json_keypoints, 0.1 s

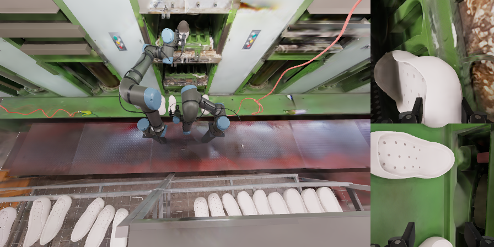R 322 70 190, 79 0 -61, 61 0 79, 62. L 673 36 769, 76 -20 -62, -60 16 -79, 46. Camera -302 -1 1396, 32 -1 -95, -2 -100 1
{"right": {"points": [227.1, 70.9, 263.3, 296.7, 70.2, 157.4, 347.0, 70.5, 222.0]}, "left": {"points": [581.8, 60.4, 842.7, 653.3, 41.3, 742.6, 692.7, 30.6, 794.7]}}

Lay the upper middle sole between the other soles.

{"right": {"points": [250.3, 13.9, 305.4, 320.0, 13.2, 199.5, 370.1, 13.4, 264.0]}, "left": {"points": [581.8, 60.4, 842.7, 665.4, 38.0, 758.6, 680.7, 33.9, 778.7]}}
